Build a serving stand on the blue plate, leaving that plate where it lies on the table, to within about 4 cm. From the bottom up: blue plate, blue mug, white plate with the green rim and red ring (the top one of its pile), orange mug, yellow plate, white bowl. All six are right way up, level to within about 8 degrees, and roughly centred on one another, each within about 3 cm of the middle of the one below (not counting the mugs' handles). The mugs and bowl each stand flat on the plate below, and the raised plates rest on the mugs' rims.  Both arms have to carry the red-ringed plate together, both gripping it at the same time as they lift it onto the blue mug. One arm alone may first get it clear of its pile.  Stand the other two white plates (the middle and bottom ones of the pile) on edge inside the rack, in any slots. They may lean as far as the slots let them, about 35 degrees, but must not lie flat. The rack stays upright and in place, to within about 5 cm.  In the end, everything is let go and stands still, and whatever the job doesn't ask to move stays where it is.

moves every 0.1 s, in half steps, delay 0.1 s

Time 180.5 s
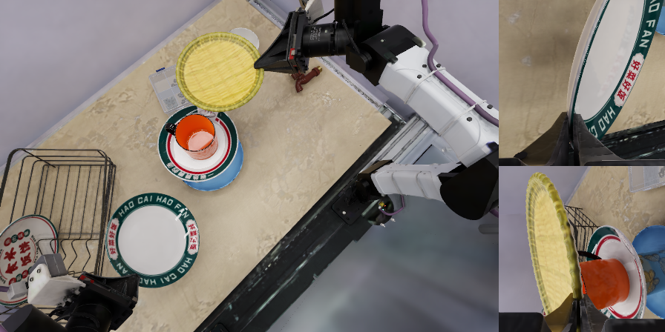C576 R497624331409538516539592506005 L441637231489583555569467564004

R446486423494476497496 L462466479471510538497
R444494427494476497496 L462464481473510538497
R444512433494476496496 L457454482470512542497
R443524439494478496496 L451444482466514547497
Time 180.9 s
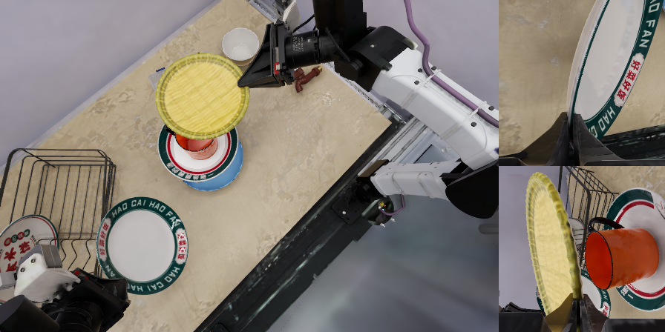C576 R489620317407537501537592512005 L437631230480586547576484562004

R457532460496486496496 L443432483463514551497
R472532479498494498496 L435424482463514553497
R486532501 L427426480461514555497
R490538505 L426428478459514555497
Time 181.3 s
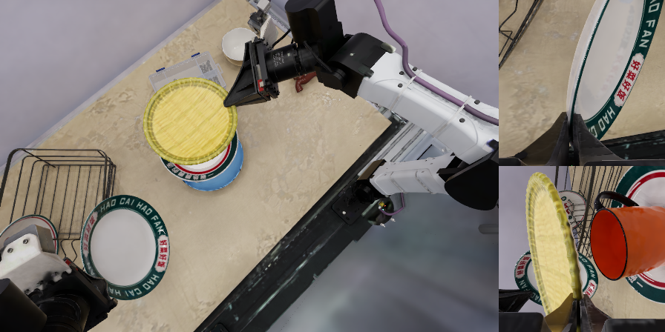C576 R483622309408538491537592515005 L433619232468586541584505554004

R492546503498504498496 L420436479457514555497
R492544501 L417440481455514554497
R492540501498502498496 L413450484451514554497
R494540503 L409454486449514554497
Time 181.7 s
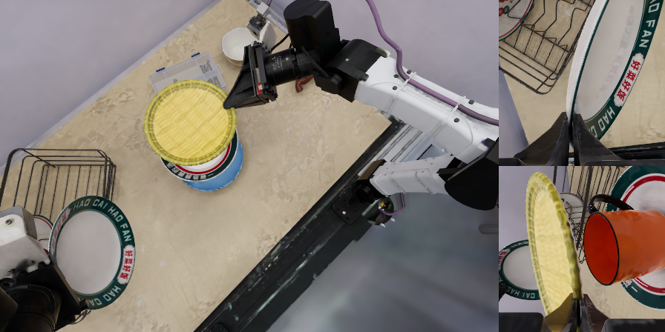C576 R483625309408538491537592515005 L425611232455583534585527546004

R494540503 L405462490447512554497
R496540502498500496496 L403466490447512554497
R496538502 L402476492447512554497
R496534502 L400482495447510554497
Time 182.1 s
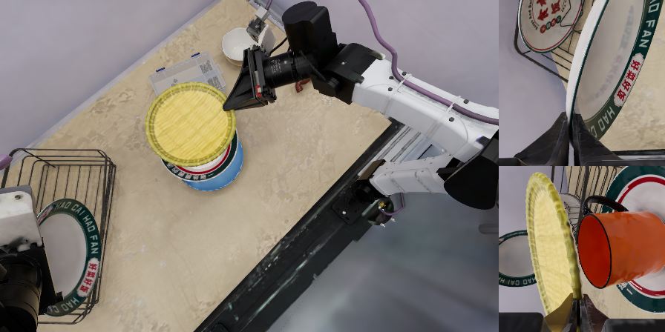C576 R482628310408538491536592515005 L414607234442578522581552527004

R498532500 L406500498455508552497
R498530500 L416522497458504547497
R498530500 L434526492467498537497
R498528500 L451510488481496533497
